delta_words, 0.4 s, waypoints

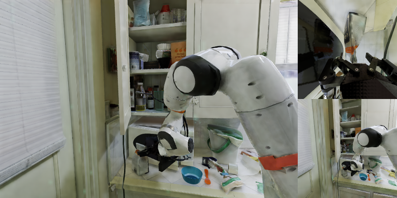R -39 412 856, -68 37 64, -68 2 -73, 89. Camera 560, 0 10 99, 100 1 0

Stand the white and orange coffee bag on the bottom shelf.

R right 1 up 1 away 3 tipnear 1 tipleft 1 close 1
